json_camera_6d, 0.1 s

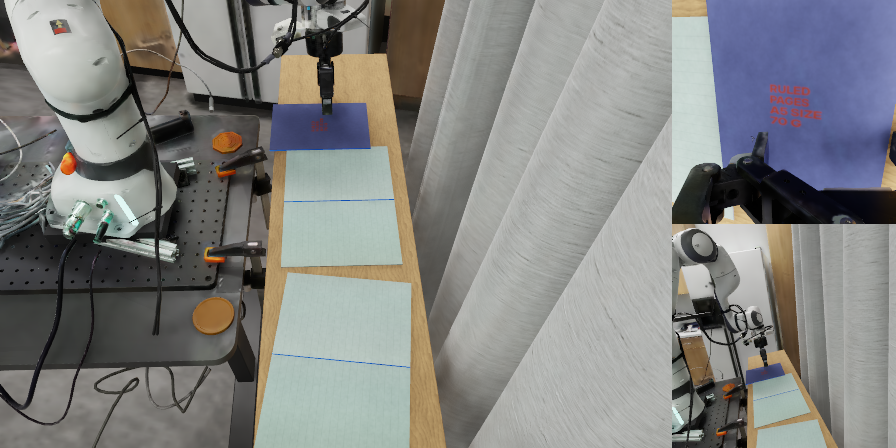R -19 -254 1088, 2 84 54, -3 -54 84, 87. Camera 748, 0 -62 -79
{"arm": {"position": [-0.019, -0.254, 1.088], "rotation": [-0.999, 0.038, -0.013, -0.032, -0.538, 0.842], "gripper": 0.087}}

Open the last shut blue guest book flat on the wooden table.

{"arm": {"position": [-0.020, -0.252, 1.098], "rotation": [-1.000, 0.025, -0.014, -0.025, -0.524, 0.851], "gripper": 0.087}}
